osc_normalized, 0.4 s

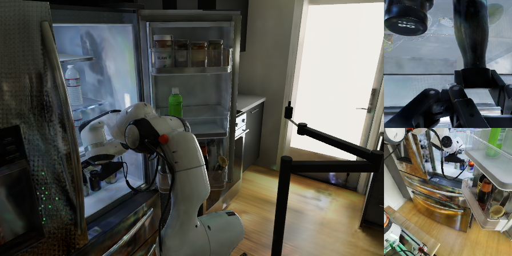R 802 -18 157, 80 28 -53, -32 95 2, 32. Camera -406 456 789, 65 -68 -34, -72 -69 0

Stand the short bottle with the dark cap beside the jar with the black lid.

[-0.003, 0.000, 0.006, 0.006, -0.002, 0.005, -0.09]
